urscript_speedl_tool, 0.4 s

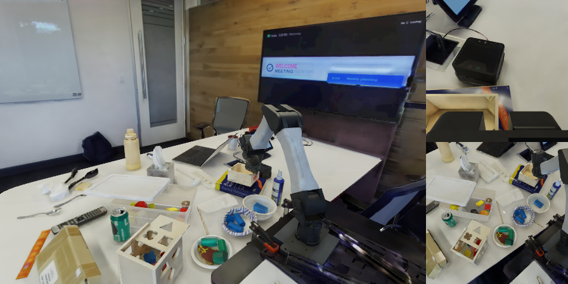R 243 524 1016, 43 60 68, 86 -3 -51, 3. Camera 649, 1 33 94, 100 -3 0

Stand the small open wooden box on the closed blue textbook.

speedl(in_tool([-0.001, -0.001, 0.002, -0.01, 0.00, -0.01]), a=5)
rq_move(255)
